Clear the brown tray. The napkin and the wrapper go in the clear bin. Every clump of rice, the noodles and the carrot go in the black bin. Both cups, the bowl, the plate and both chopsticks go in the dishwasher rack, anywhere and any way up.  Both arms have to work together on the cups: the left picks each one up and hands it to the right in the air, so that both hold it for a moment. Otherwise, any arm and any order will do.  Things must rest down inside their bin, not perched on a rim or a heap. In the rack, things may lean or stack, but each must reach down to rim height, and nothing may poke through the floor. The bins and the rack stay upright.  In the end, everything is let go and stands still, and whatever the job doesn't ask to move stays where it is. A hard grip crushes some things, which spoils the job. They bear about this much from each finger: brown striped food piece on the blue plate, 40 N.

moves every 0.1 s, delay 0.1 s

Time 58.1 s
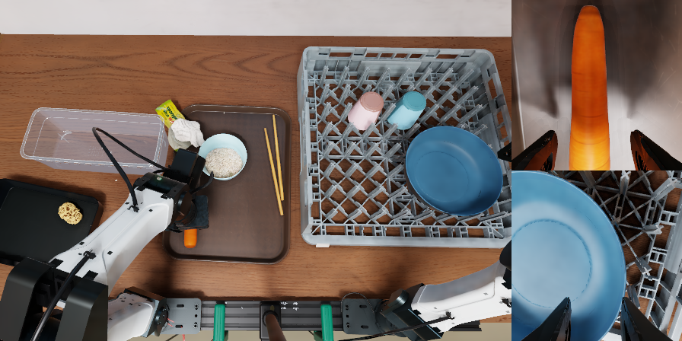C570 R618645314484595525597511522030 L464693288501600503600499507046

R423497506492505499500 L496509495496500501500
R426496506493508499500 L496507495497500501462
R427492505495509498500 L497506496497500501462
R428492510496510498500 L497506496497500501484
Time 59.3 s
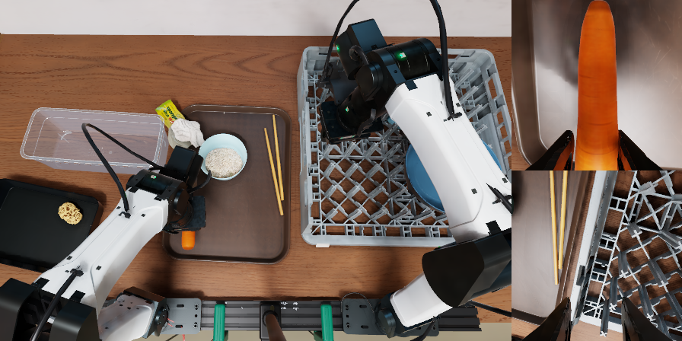C570 R531648322486599508597512520030 L463679286500600502600500507026

R432508517504511496500 L448450520507475499490
R457532514500510494500 L428478517502466500490
R479551509496509492500 L420495513500463500490
R498559505494507491500 L416501499499462500490
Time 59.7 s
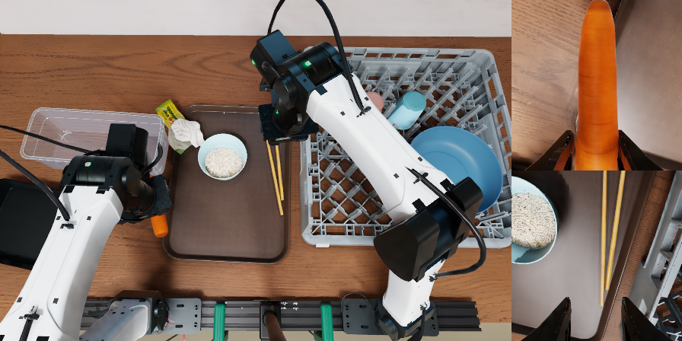C570 R511658323490599507598508515030 L442669290499600506590498544026

R506563504493505490500 L415501488499462500490
R508552504495503492500 L415497481500465500490
R507539504496502494500 L415496480500467500490
R506519504499501496500 L415496479500470500490
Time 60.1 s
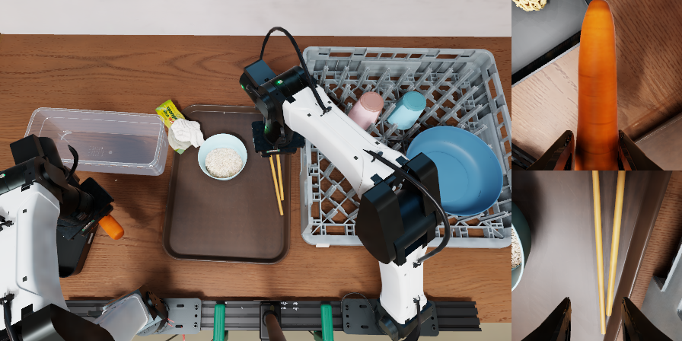C570 R512677323498600498599502511030 L413670283497600503559499580026

R505507506501501497500 L414497479500472500490
R505501505 L415502478500473501490
R505501506 L415508477499473501490
R505501506 L443533480497480498490
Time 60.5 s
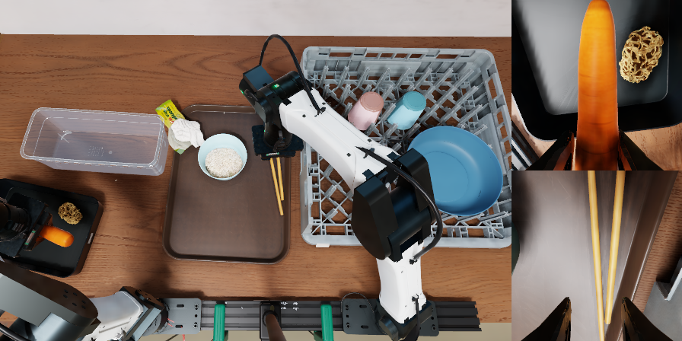C570 R512679323499600498599501511030 L386671276496600502528500596026

R504501505 L468554484497487496490
R505501505 L492560490498494494490
R505501505 L504560490498498493490
R505500505 L505544493499500494490
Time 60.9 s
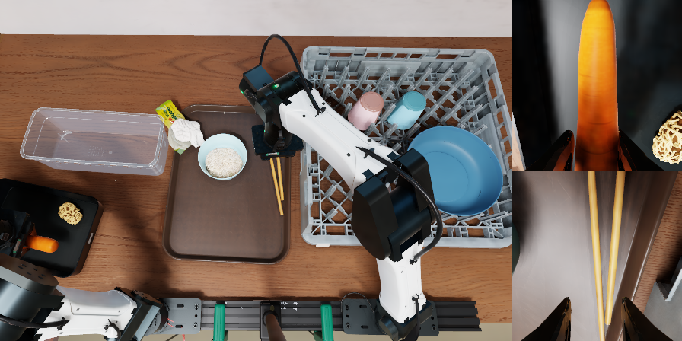C570 R512679323499600498599501510030 L377687274496600501520500598026

R505500505 L505532494499500495490
R505500505 L503519494499500496490
R505500505 L503512494499500496490
R505500505 L502509494499500496490
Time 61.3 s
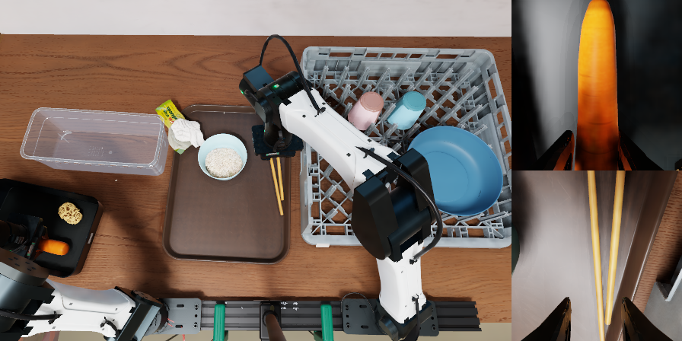C570 R512679323499600498599501510030 L377693273497600500520501598026

R505500505 L502509494499500496490
R504500505 L502509494499500496490
R503500504 L502508494499500497490
R501500503 L502508494499500497490
